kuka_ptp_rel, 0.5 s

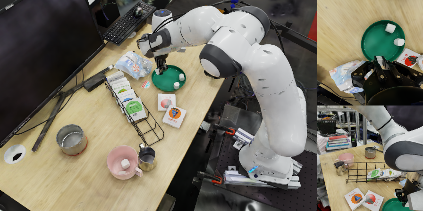R joints 4 33 -34 -111 29 137 -91, 548 -287 68, 1 1 -100, -68 73 -1, 23. Camera 234 560 1030, 21 -54 -82, -93 -36 1

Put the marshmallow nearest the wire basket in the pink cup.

PTP_REL {A1 0.83, A2 -2.21, A3 -1.03, A4 0.00, A5 -1.91, A6 -0.35, A7 1.18}
GRIP(22.0)
